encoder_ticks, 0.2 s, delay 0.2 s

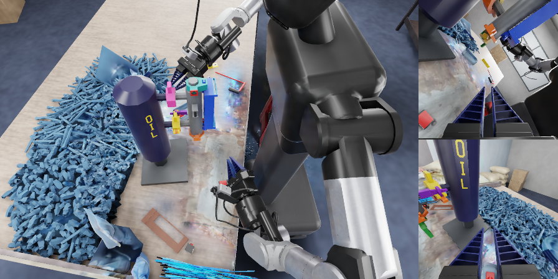R joints 9 -80 16 -134 2 6 -35, 385 -174 244, 73 62 -30, 67 -73 12, 21. L joints -4 72 -61 -105 9 -50 18, 186 96 152, 31 -95 -3, -53 -19 83, 15. Camera 278 469 887, -3 -53 -85, -100 5 0
2145,1139,2236,521,2072,2116,1644,21,2000,2863,1355,858,2153,1483,2253,15

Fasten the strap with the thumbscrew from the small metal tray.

2076,1153,2340,519,2068,2281,1633,20,1965,2915,1309,804,2149,1576,2150,15
